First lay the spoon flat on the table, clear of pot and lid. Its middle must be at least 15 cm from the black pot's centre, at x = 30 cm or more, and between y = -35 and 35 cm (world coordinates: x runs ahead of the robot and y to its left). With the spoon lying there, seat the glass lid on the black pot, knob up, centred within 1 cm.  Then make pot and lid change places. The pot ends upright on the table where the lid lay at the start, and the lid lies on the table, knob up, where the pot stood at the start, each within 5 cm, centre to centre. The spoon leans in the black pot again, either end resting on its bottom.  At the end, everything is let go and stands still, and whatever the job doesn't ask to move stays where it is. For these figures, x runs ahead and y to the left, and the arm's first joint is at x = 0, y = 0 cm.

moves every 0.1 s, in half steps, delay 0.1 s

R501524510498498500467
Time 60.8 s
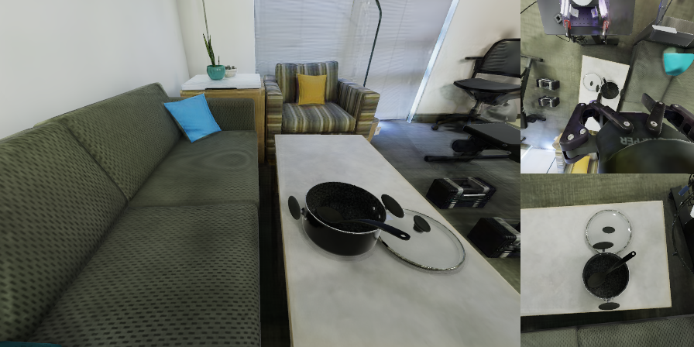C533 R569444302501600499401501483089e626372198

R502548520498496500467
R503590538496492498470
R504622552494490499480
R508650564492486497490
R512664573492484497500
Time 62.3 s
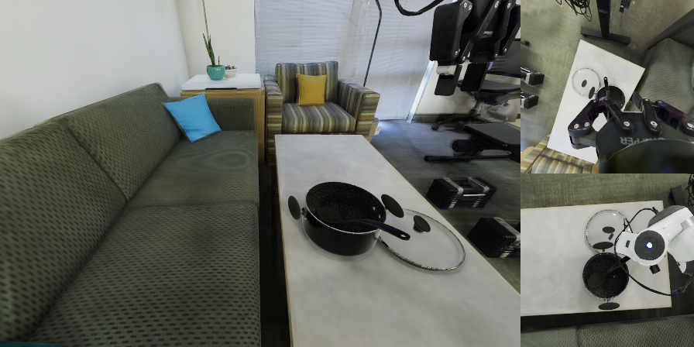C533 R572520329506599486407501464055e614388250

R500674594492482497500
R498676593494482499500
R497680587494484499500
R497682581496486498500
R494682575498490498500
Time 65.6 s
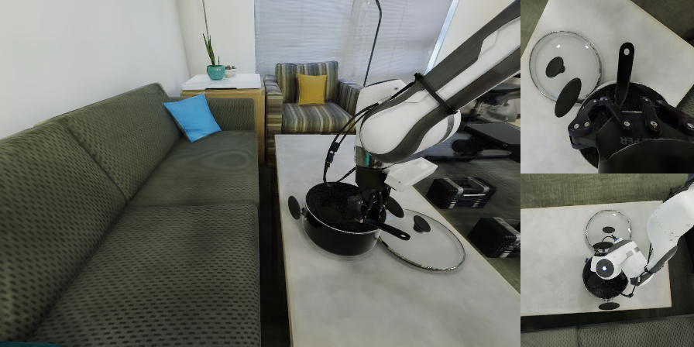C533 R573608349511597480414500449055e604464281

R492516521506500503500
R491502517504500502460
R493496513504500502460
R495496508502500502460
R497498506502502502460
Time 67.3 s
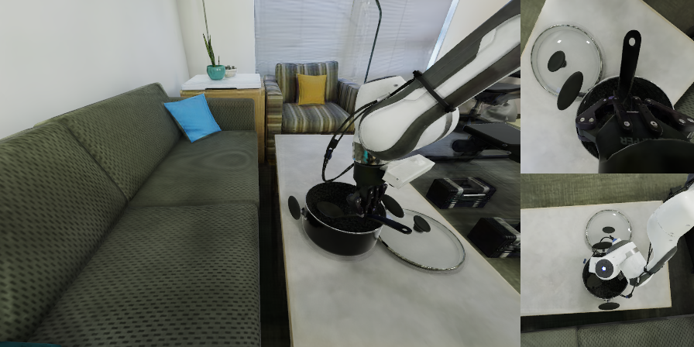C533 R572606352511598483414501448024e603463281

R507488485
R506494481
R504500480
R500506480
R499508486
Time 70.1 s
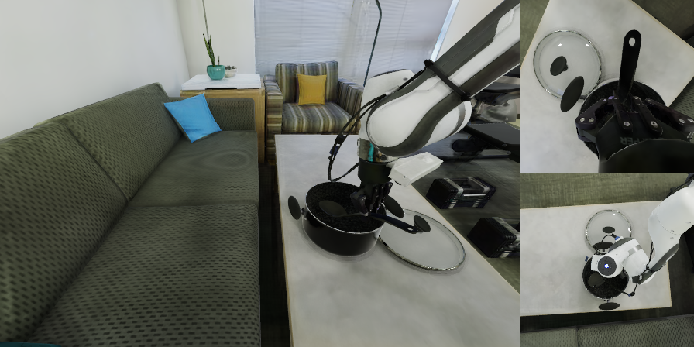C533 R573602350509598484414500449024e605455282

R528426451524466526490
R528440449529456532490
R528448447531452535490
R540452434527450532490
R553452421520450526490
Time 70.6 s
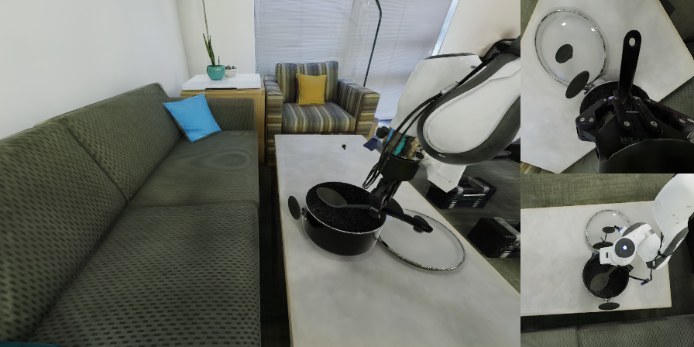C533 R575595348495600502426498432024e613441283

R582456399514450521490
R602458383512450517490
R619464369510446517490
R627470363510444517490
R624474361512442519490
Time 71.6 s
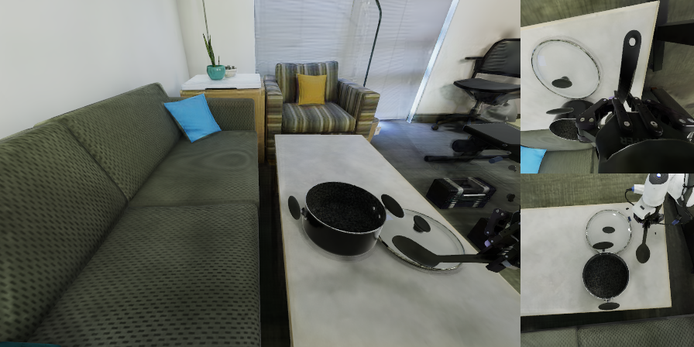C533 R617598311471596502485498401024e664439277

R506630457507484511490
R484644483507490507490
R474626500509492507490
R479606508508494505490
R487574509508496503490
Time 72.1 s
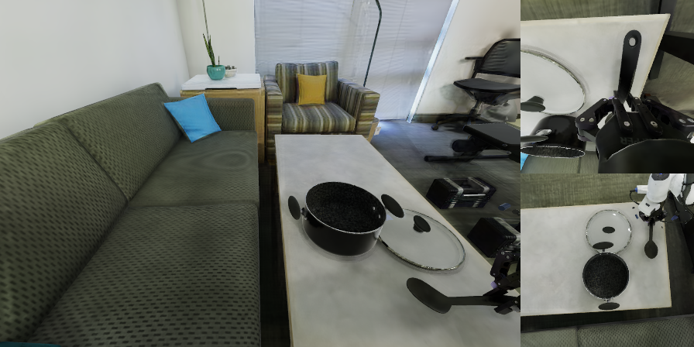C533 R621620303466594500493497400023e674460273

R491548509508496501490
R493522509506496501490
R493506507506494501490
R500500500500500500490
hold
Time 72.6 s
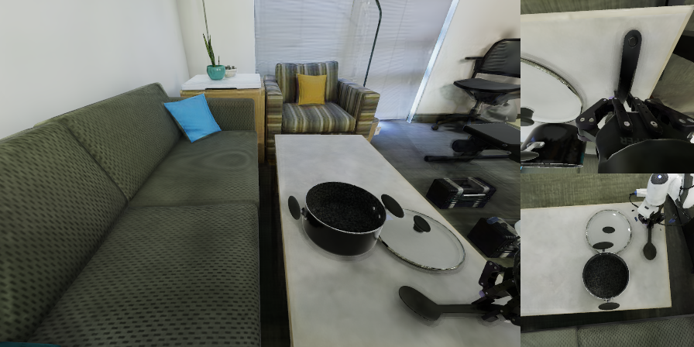C533 R621627303466594501493498400024e674469272

hold
hold
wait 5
R500498498500500500532
R500498498500500500532
R500498498500500500532
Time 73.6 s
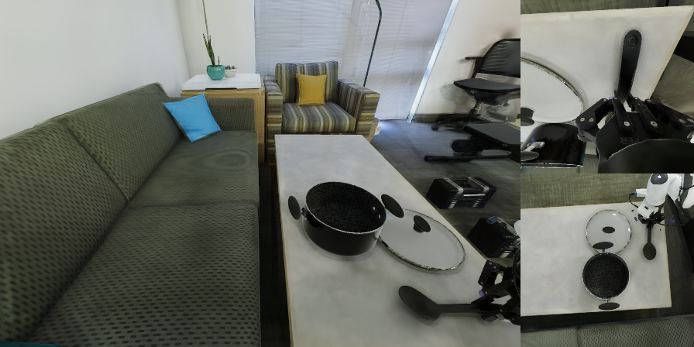C533 R621627304466594501493498400028e674469272

R496496496500500502522
R494494495500500502513
R495494494
R496494496
R496494496
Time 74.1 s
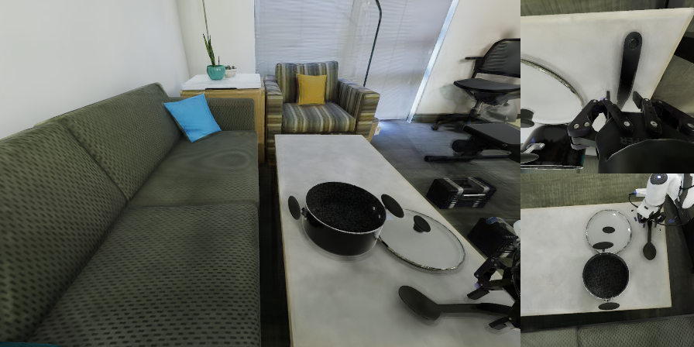C533 R621628304466594501493498400056e674469272

R496494496
R496494496
R498494498
R498494500
R500494502
R500494502
R502494502
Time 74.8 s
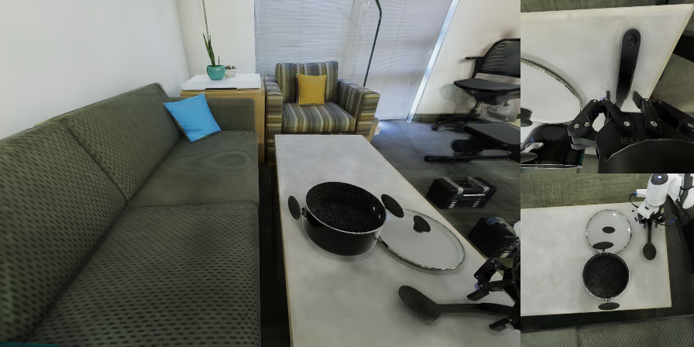C533 R621627303465594501493498400056e674469272

R502496502
R502496502
R502496500
hold
hold
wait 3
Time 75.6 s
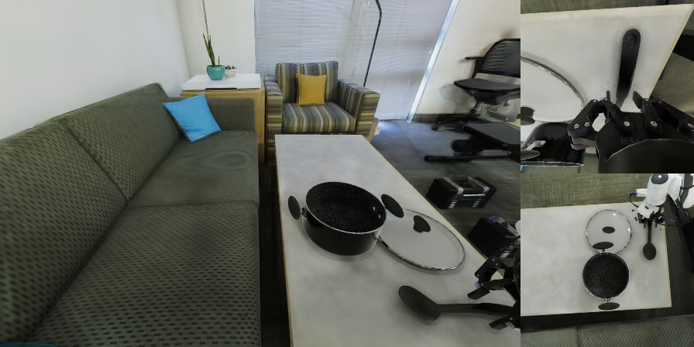C533 R621627303465594501492498400056e674468271

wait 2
R502478500
R502456500
R502434504498508498511
R503422508496518496511
R504432520491542491508
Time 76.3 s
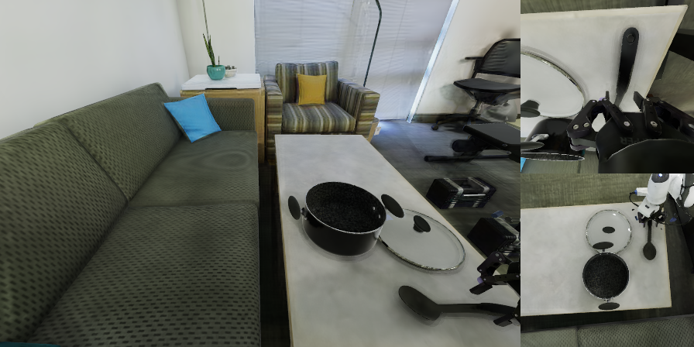C533 R620622304465593502492499400063e673464273

R503446530485560487500
R498460550483572483500
R492466571483578483500
R492468593483582483500
R495468609483582483500
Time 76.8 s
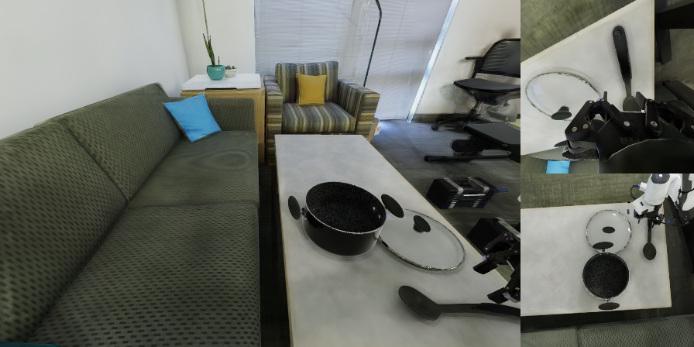C533 R620613312472596507455493411067e662452279

R500470620483582483500
R503476628483578483500
R503482622483580483500
R500488614483582483500
R497494605483584483500
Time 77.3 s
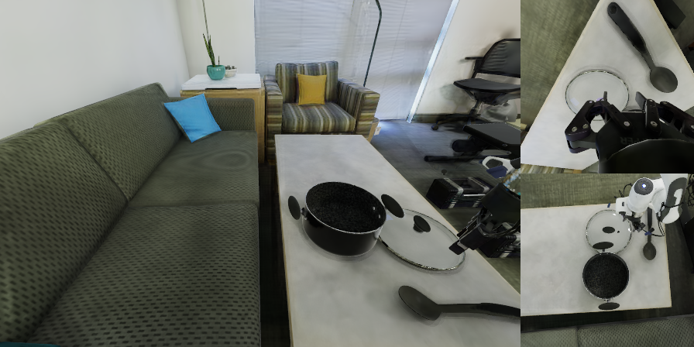C533 R619606333484598508418491444067e645445284

R495496603483584483500
R495496601483582483500
R495496599483582485500
R495498583487568487500
R496504569489556489500
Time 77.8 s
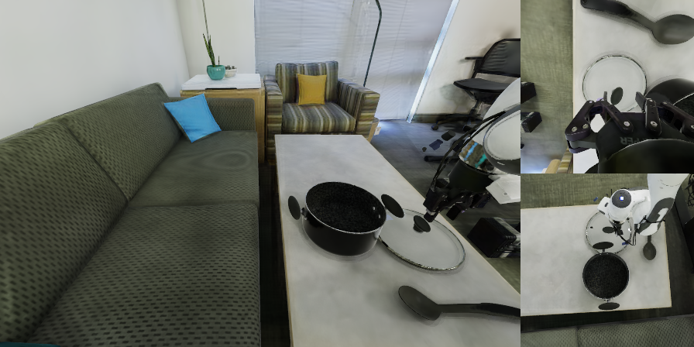C533 R619602351496600503401496491067e630444285

R498516542493536493500
R498524524496522496500
R499530512498514498500
R499530506496510498500
R497526506498508498500
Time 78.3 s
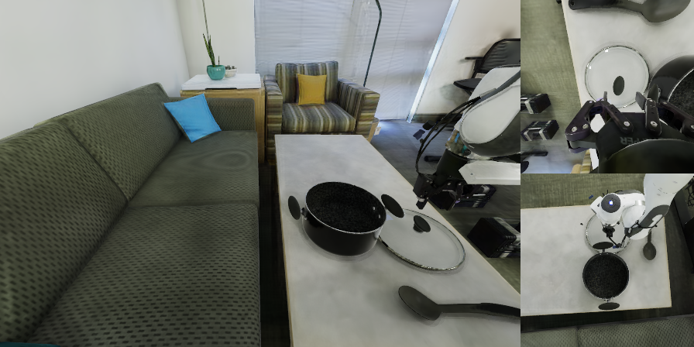C533 R619600357500600501400500507067e624445285

R495524508498508498500
R493518511
R493512511
R497504508
R501500506
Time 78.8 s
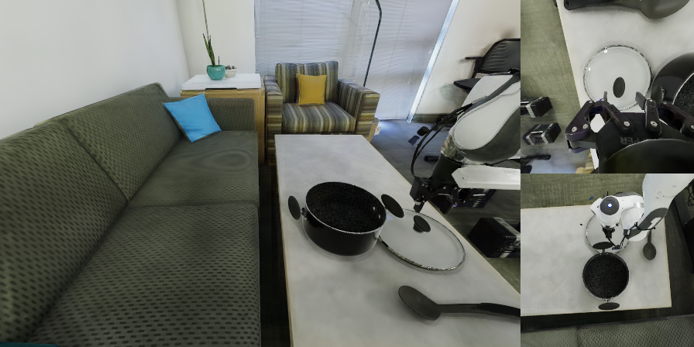C533 R618604357500600500401500511067e623448286

R502496502
R504496500
R502496496
R500498496
R500498496
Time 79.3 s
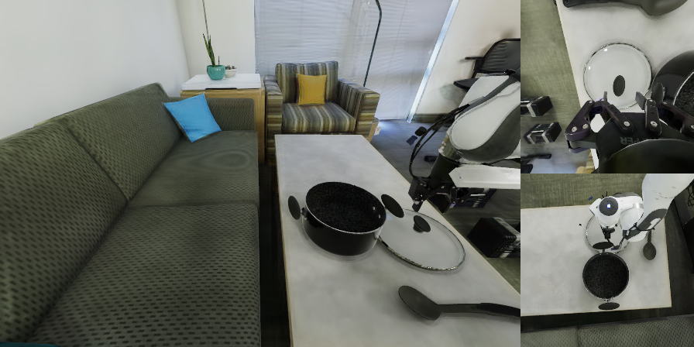C533 R619604358501600500401501511067e623450286

R500498496
R500498496
R500498496
R500498496
R497520494
R495544494498502502500
R494572497
R492592503500504502500
R491588511
R491574515
R492548519
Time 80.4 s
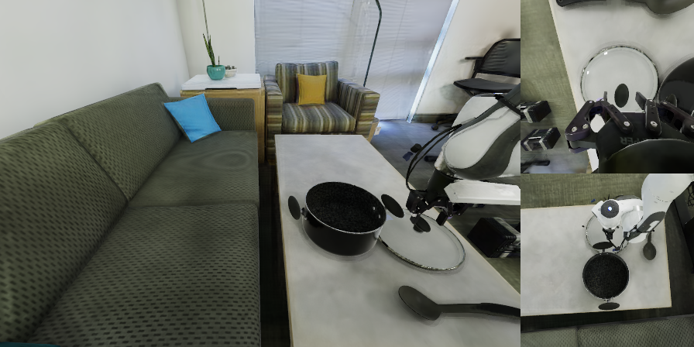C533 R619614355501600498401501512067e623458285

R492528521
R492510521504502502460
R491502517502502502460
R493502513502500502460
R493504511502500502460
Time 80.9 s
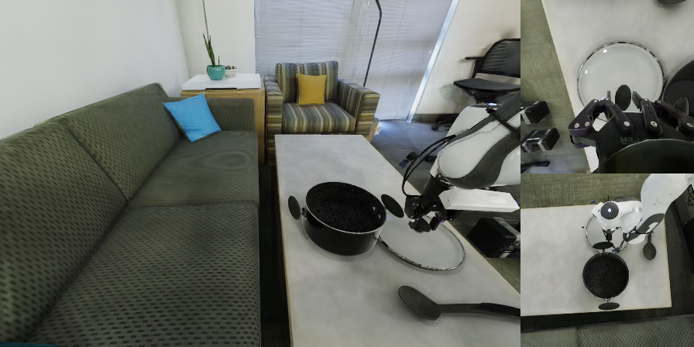C533 R619618356501600499401501512048e623463285

R493504509502500502460
R495504508502500500465
R495484508502500500465
R495464508502500500465
R495464506
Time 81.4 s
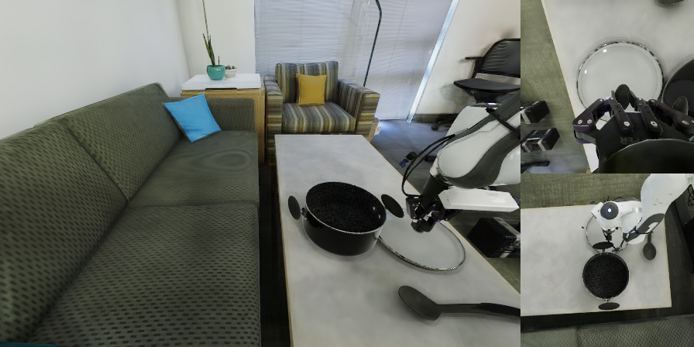C533 R618618356500600499401501512036e623463285

R495464506
R495466506
R496466504
R496468504
R498470502
R500478498
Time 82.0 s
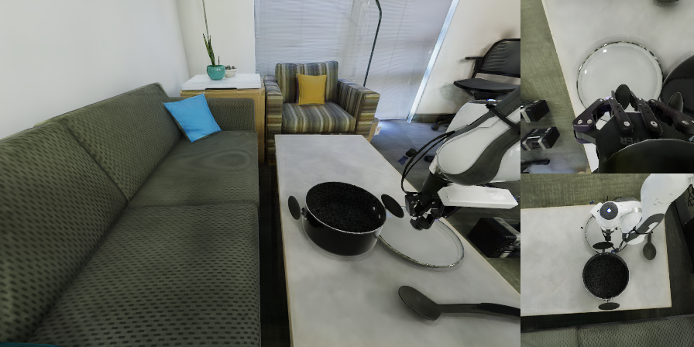C533 R618616358500600500401500512036e623461285

R500488496
R499496494
R500504496
R500506500
R500506504
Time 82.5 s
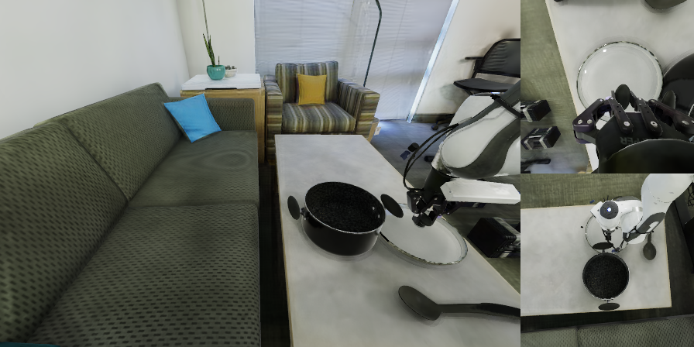C533 R618613357500600499401501512036e623458285

R501506506
R501504506
R501504506
R501504506
R501506506
R500506504
R524500500
R548494496
R581486489
R607478479
R604468475
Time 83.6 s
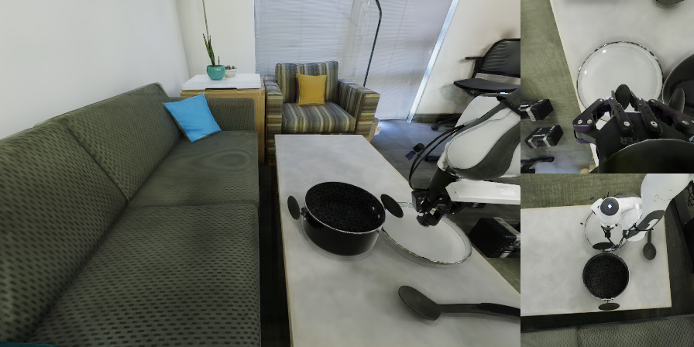C533 R623613357501600501401501514036e625457286

R592458472496496502490
R560438475496492502490
R532424477496488502490
R508394479496482502490
R496368480496480504490
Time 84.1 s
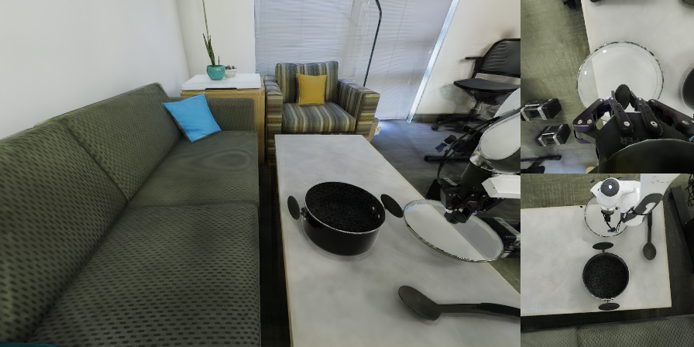C533 R639608356502600501401502515036e633451286

R470350481496476504490
R450338480494472505490
R410366478492472503490
R378398478492472501490
R354440481492474501490
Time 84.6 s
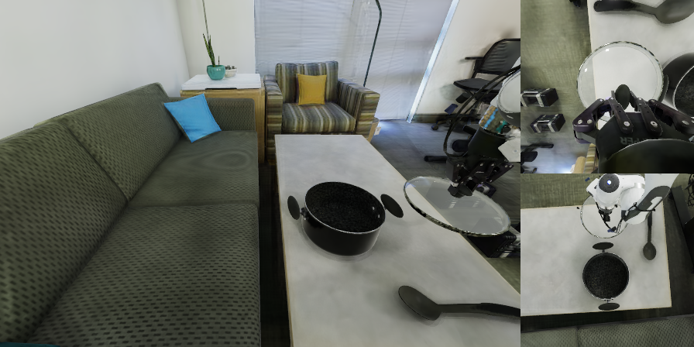C533 R631586359500600503400500504036e631434284

R342474486492476499490
R345494491492480499490
R352502503494482499490
R357504516496484498490
R360510526496484496490
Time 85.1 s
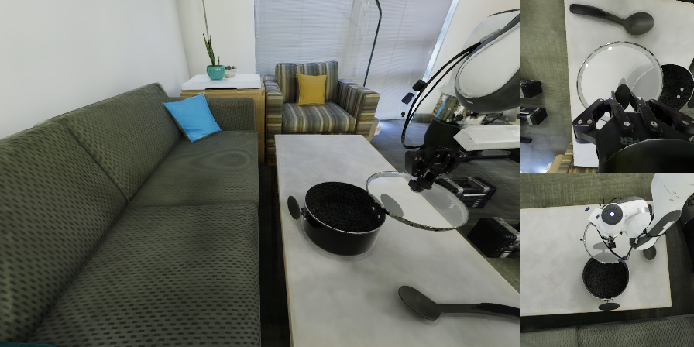C533 R597581358499600501401499489036e616430281

R358514532496484496490
R356518535498484496490
R368520533498486498490
R384520532498486498490
R418518529498490498490
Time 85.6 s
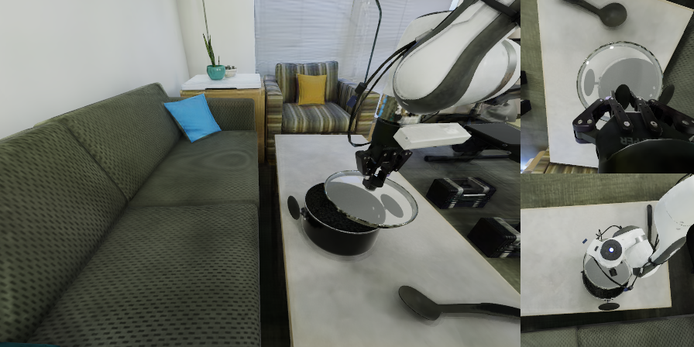C533 R571582361499600501402499481036e605437280

R444516527498492496490
R476512524498496496490
R494508519
R505506516
R507502511
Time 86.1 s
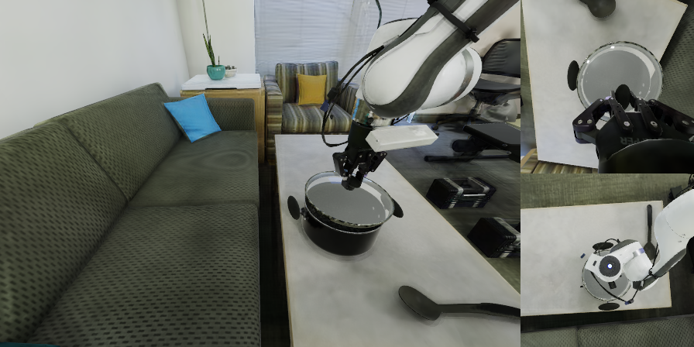C533 R561583363499600501403499477036e600443280

R509502509
R509500507
R507500507
R505502506
hold
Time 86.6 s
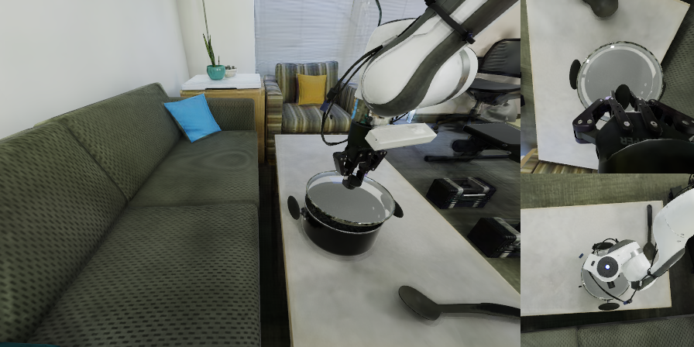C533 R562583364501600500403501477036e600445280

R496502498
R496502496
R496500496
hold
hold
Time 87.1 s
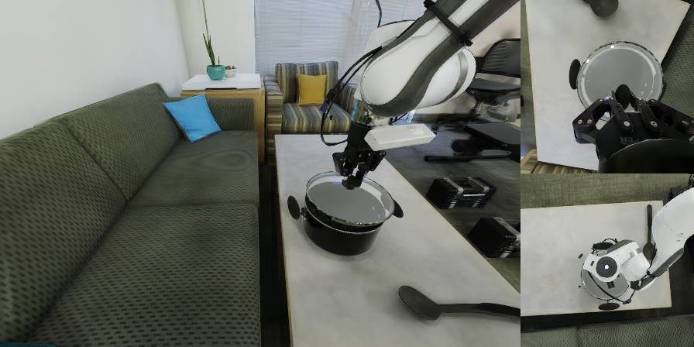C533 R562584364500600499403500477036e601446280

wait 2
R496504504506500501490
R489510509514500503490
R489520511520500504490
R491530507525500506490
R498534498518498502490
R503534494512498501490
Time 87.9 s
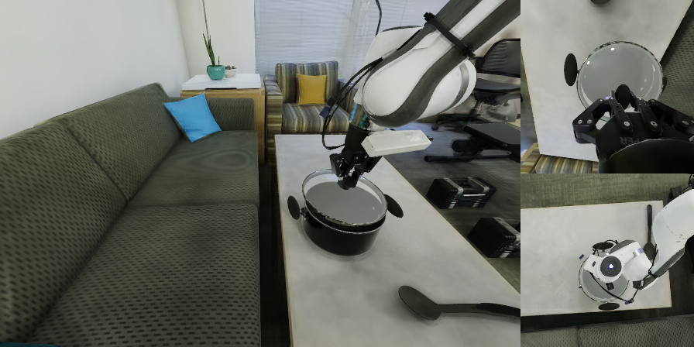C533 R560586366497600507403499477036e600447280

R507522487508500499490
R509512485508500499490
R511504485504500498490
R510502479
R510510481495498494490
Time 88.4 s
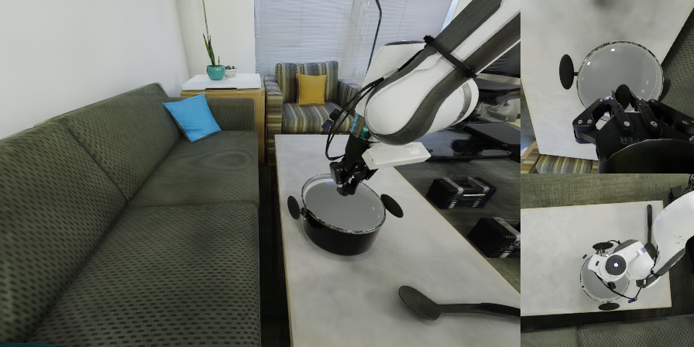C533 R560590365496599509403498477036e600449280

R510516481489498493490
R509522485483498491490
R503526494481498494490
R498522502488498497490
R496518504492498499490
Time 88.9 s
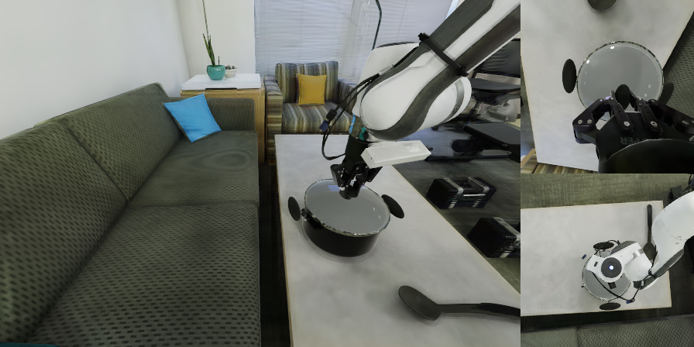C533 R562592363500600502403501478036e600451280

R496514502496498500532
R496510502498496502532
R496508500498496502532
R498510496498496502522
R501516490498496502513
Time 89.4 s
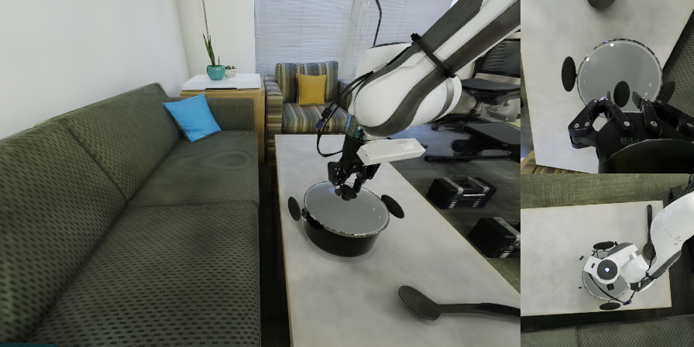C533 R561592365501600501403501478058e600454280

R501516490
R501514492
R500508496
hold
R496498504
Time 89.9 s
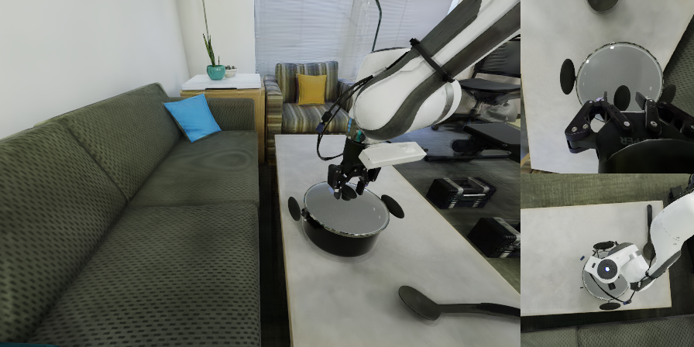C533 R561594363500600499403500476067e600455280

R496498504
hold
hold
hold
hold
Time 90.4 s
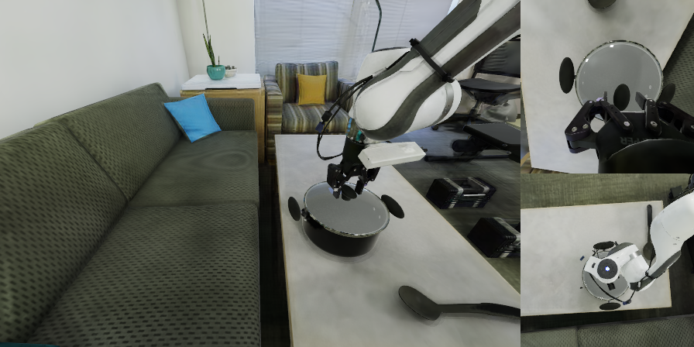C533 R561594364500600500403500476067e600455280

hold
hold
R502500498500500498460
R502498498500500498460
R502498498500500498460
R502498498500500498460
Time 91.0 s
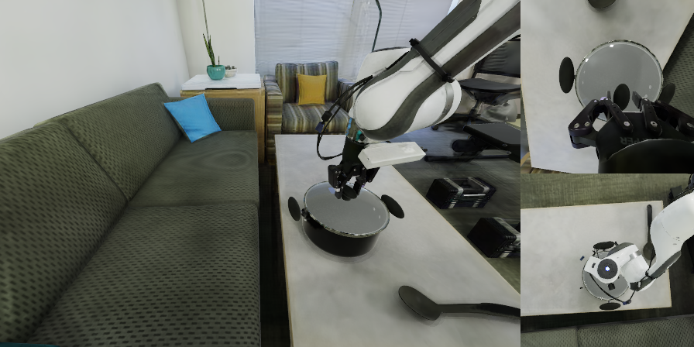C533 R561594364500600500403500476048e600455280

R502498498500500498460
R502498498500500500465
R502482498500500500465
R502466498500500500465
R502450498
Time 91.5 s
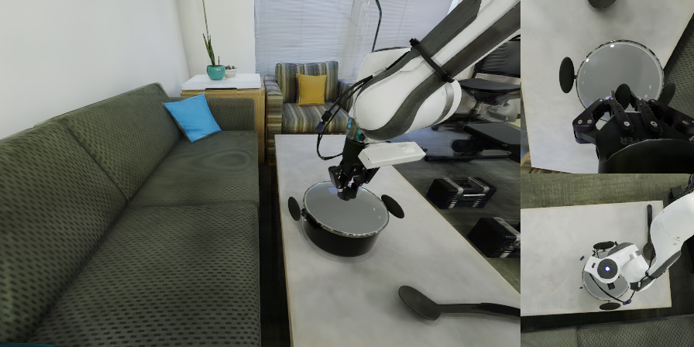C533 R561594364500600500403500476036e600454280

R502434498
R502436498
R502442500
R502452500
R502462498
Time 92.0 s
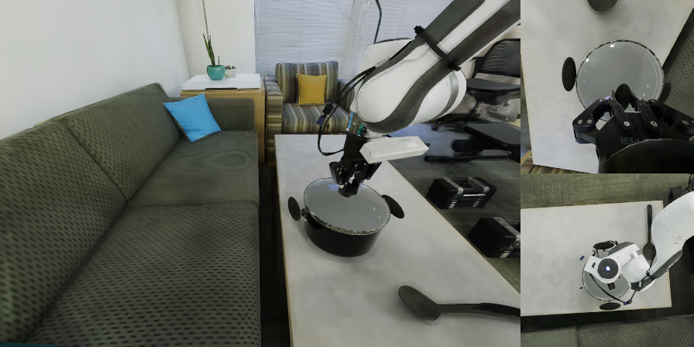C533 R561590364500600500403500476036e600451280

R502466500
R502468502
R500468502
R502474502
R502486500
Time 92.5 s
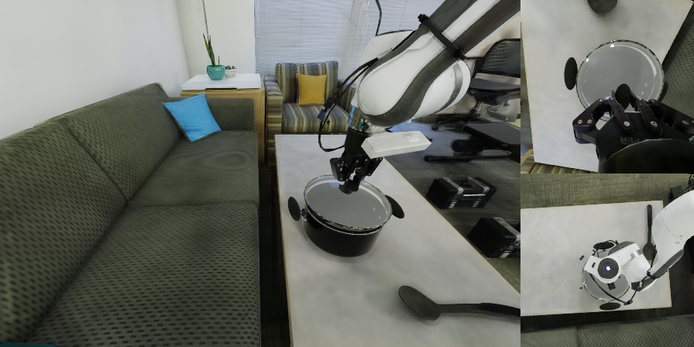C533 R561587364500600500403500476036e600448280

R504496498
R504504498
R502508498
R500506500
R498504502
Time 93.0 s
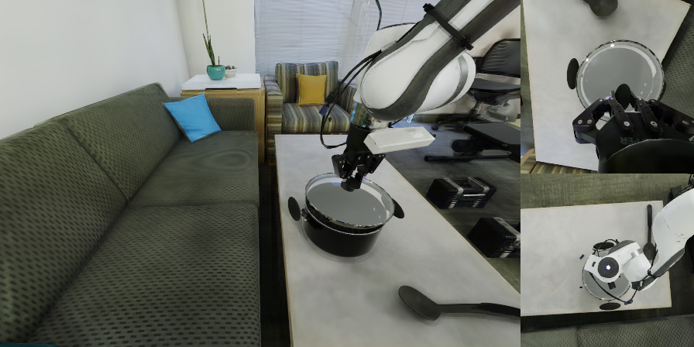C533 R561585363500600500403500476036e600446280

R496504504
R496504504
R496504504
R496504504
R496502504
R491496487500494500490
R485492469500486500490
R476488426500480500490
R470486388500476498490
R467480354502474498490
